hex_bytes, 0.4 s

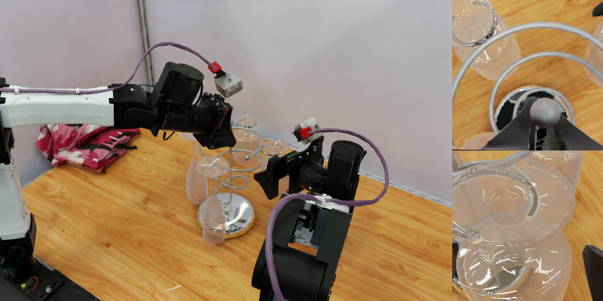R 109 615 717, -60 8 79, 80 1 60, 93. L 11 557 748, 78 43 46, 50 1 -86, 5. Camera 820, 0 62 78, 100 0 0

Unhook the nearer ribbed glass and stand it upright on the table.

8007FE8018008008006F5800800800800800800FFF
